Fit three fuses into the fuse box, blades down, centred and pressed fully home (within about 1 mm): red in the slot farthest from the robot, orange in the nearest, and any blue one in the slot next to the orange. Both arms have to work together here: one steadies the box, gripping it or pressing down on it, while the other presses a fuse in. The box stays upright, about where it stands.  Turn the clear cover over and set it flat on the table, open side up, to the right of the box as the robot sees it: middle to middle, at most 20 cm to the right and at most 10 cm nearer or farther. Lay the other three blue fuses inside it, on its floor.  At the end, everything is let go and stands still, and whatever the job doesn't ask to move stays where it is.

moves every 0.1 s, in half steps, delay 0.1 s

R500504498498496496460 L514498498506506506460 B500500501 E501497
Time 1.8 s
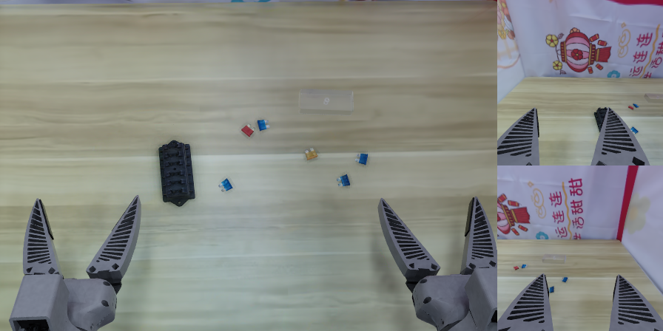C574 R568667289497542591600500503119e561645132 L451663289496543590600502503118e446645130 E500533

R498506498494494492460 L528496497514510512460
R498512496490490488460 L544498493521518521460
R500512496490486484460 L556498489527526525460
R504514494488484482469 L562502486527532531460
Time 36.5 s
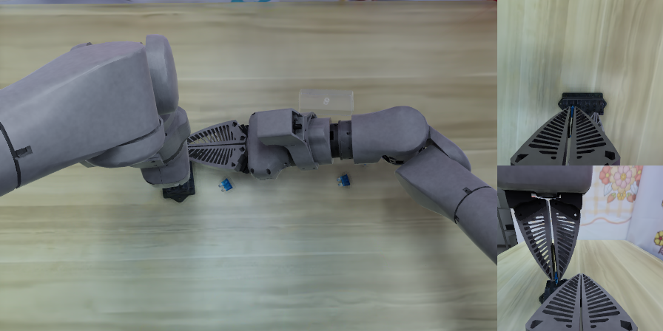C574 R476686312403525502501498600000e580622240 L476685302501600500488500599004e442549245 E500533

L504502499
L505502497
L505502497
L505502495
L505502495
R500502500 L503502496
L503502496
R500500500 L501502496
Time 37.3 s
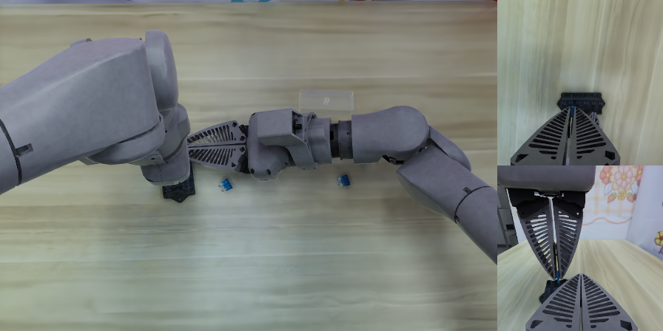C574 R476686312403526502501498600000e580622240 L476685302501600500488500599004e443549245 E500533

hold
R500498500
hold
R500500502
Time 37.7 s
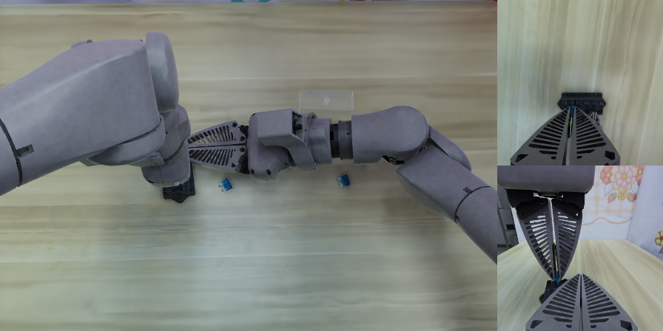C574 R476686312403526501501498600000e580622240 L476685302501600499488501599004e443549245 E500533

hold
hold
L502500498
R500498502 L505500495
L503500496
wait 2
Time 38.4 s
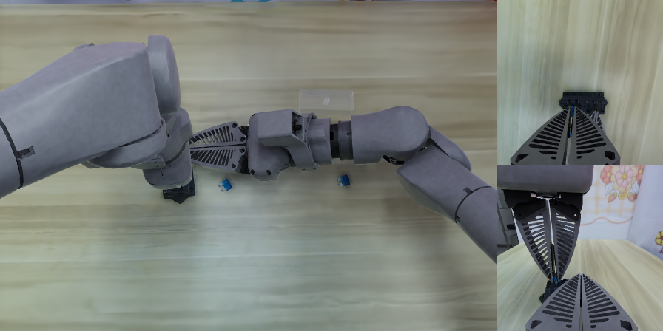C574 R476686312403526501501498600000e580622240 L477685301501600499488501599004e443549245 E500533

hold
R500500502 L500500498
L503502494
R500502502 L503506494
L501508496
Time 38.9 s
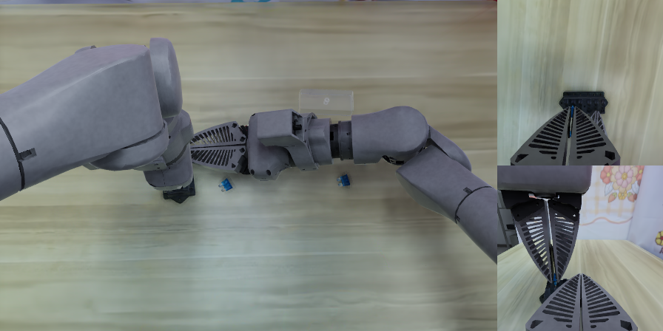C574 R476686312403526501501498600000e580622240 L477685301501600500488500599004e443549245 E500533

L501508496
L501510496
L501510496
L501510496
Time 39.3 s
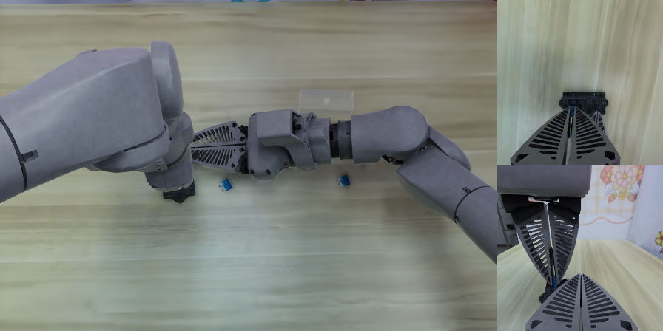C574 R476686312403526501501498600000e580622240 L477686301501600500488500599004e443550245 E500533

L501510496
L501508496
L501506496
R500500500 L501504496
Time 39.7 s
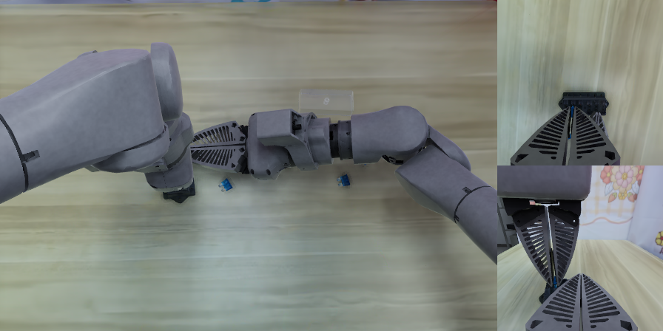C574 R476686312403526501501498600000e580622240 L477687301501600500488500599004e443550245 E500533

R500498500 L503504496
L503506496
R500502500 L503508496
L500508498
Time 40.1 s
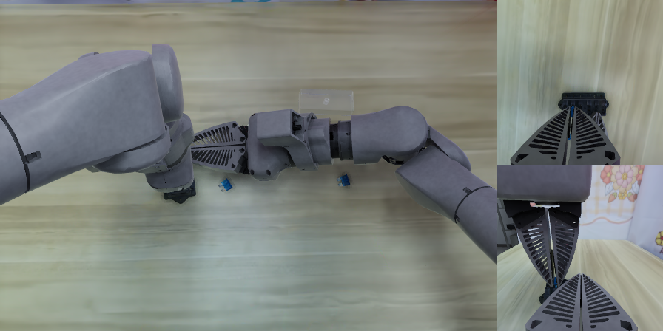C574 R476686312403526501501498600000e580622240 L477688301501600500488500599004e443551245 E500533

L501506496
L503506496
L503506496
L503506496
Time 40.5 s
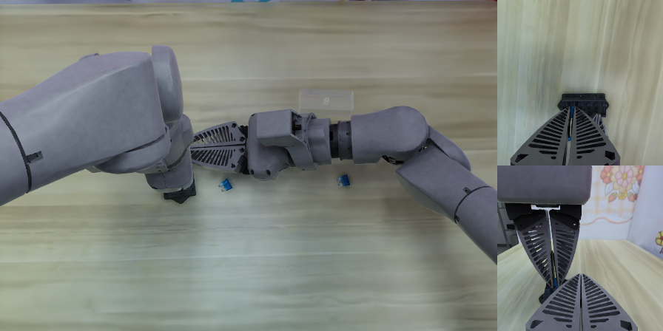C574 R476686312403526501501498600000e580622240 L477688301500600500488500599004e443551246 E500533

L503504496
L503506496
L503508496
R502502502 L503508496
R502504502 L500500500
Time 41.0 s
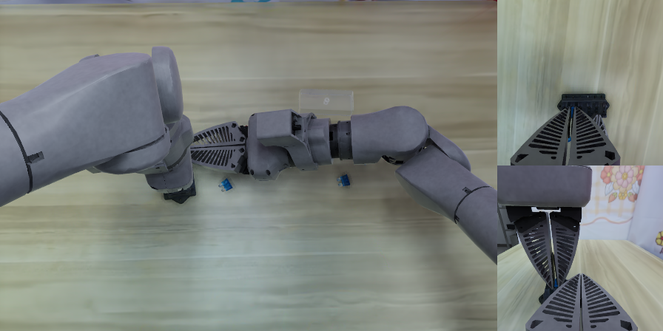C574 R476686312403526501501498600000e580622240 L477689301501600500488500599004e443551246 E500533

R500502502
L500500500
R502500502 L500498500
R500498502
hold
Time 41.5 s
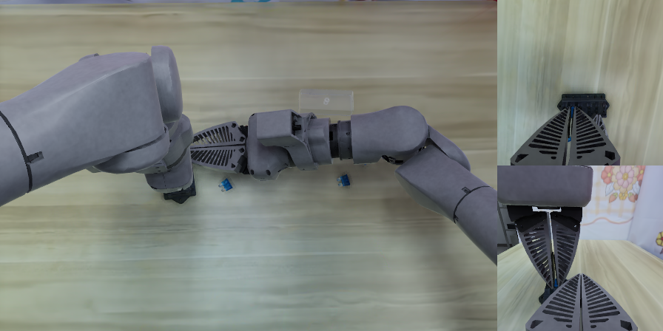C574 R476686312403526501501498600000e580622240 L477689301501600500488501599004e443551246 E500533

hold
R502500502
R502502502
L500498500500500500514
hold
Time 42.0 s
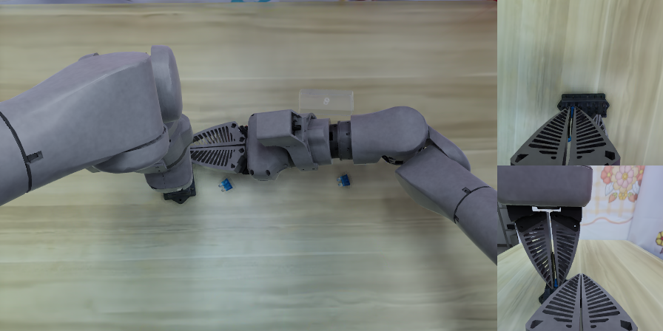C574 R476686312403526501501498600000e580622240 L477689301501600499488501599006e443551246 E500533

hold
L500502500500498500496
hold
hold
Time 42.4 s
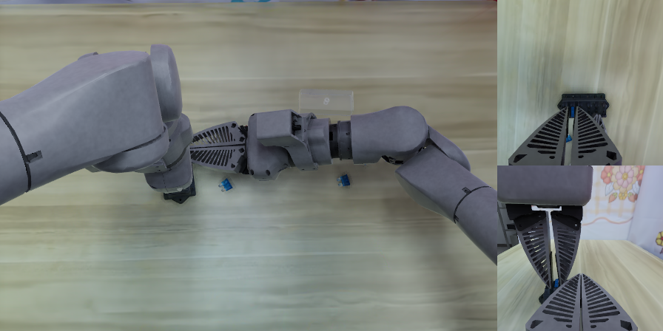C574 R476686312403526501501498600000e580622240 L477688301501600499488501599008e443551246 E500533

hold
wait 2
R502490502 L500494500
R502480502 L500488500
R510470502 L500478502
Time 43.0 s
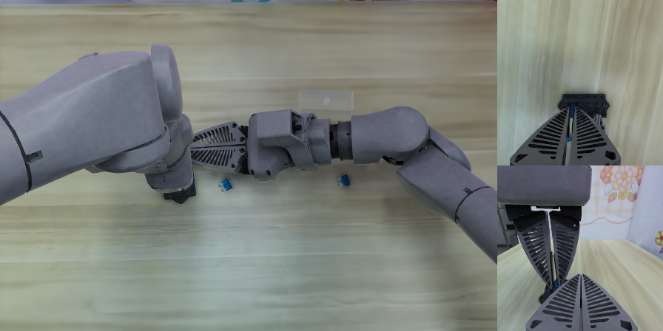C574 R476685312403526502501498600000e581621240 L477688301501600499487501599006e443551245 E500533

R518466499 L498472500
R516478499 L498480502
R506492499 L498490502
hold
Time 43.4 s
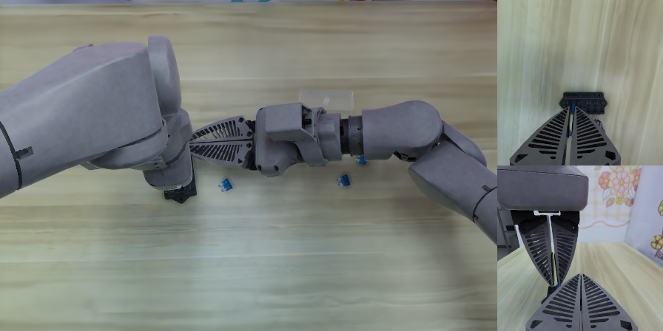C574 R479680312403526502502498600000e584618240 L477684301501600500487501599006e442548245 E500533

hold
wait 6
R506500501500500500530 L498494502500492500500
R512500502500500500530 L493488503500482500500
R520502512503498493519 L488484510502464500500
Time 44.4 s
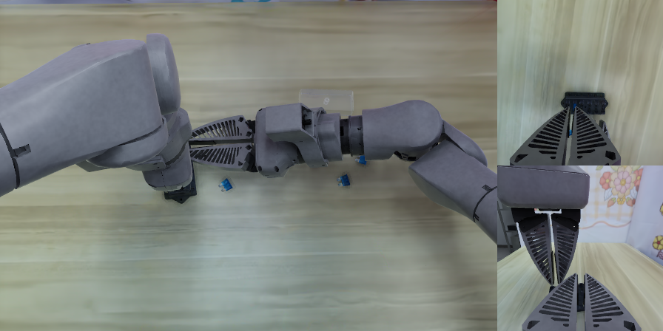C574 R479680312403526501501498600018e585617240 L477683300501600499484501599006e442548245 E500533

R524502521507494485500 L483484513502452500500
R530506532516486468500 L476486510500444502500
R535510541525478456500 L474484509500440502500
R531500549527476454500 L476486508500444502500
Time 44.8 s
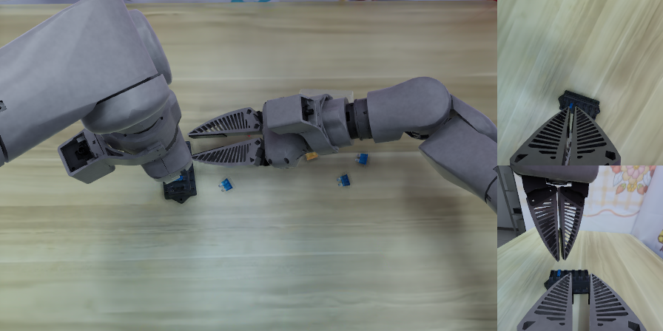C574 R485684314410542495491492599029e584613244 L475679302502600500451500587006e441549245 E500533

R528498546525474454500 L474490507500450502500e512508500
R523498539525472454500 L478492508500458502500e519502498
R521498537525472456500 L488482522504464501500
R521498528525470456500 L487486514502466500500
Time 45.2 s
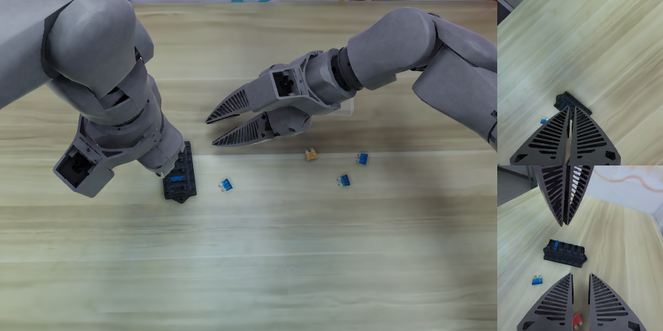C574 R493687321431572490467482593029e580602253 L472677302501600500424501565006e442550246 E500533

R522498525523470456500 L484490511502468502500
R523494521521468455500 L483488513502468502500e513496496
R525494517521468455500 L486486518502466500500e513492496
R524494513519466455500 L490482520504464501500
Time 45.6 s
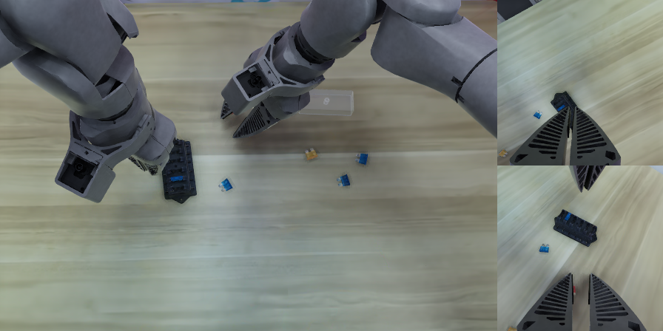C574 R500690325462592490442485580029e574593260 L470675302501600498411502545006e442550245 E500533

R525494509519466455500 L488484520504462503500
R519498506516472460500 L485484515504462503500
R514502503510478467500 L487484516504464503500e478482498
R506510501505488483500 L485486513504470503500
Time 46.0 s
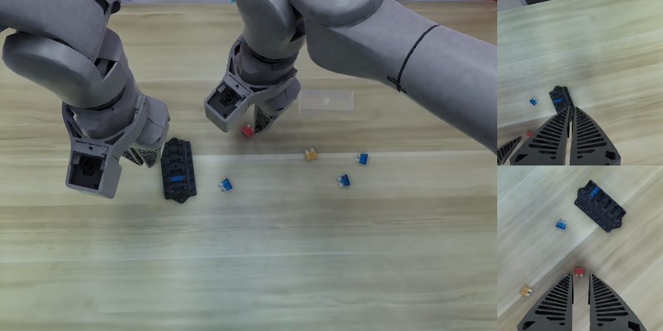C574 R507690326494600497423498564029e567587265 L468672304501600500402501520006e442548245 E500533

R498516500e486482508 L486494510502474500500
R500512500e495484505 L490496508502486500500
R491494506 L492498509
R489494502 L495500505
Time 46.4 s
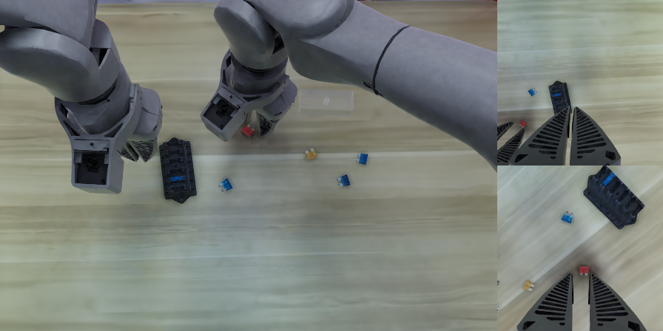C574 R509693326500600498421501561029e565585266 L467670305501600501400501506006e439546244 E500533

R492498500 L497502504
R492498500 L497502504
R494498501 L495502503
L495500503
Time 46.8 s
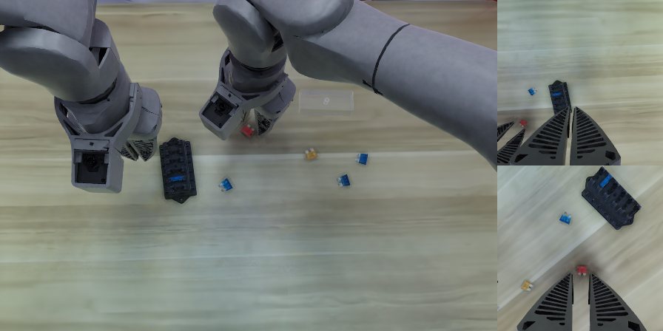C574 R508693326500600498421501561029e564585266 L467670305501600501400501506006e439545244 E500533

L497500504
hold
hold
hold
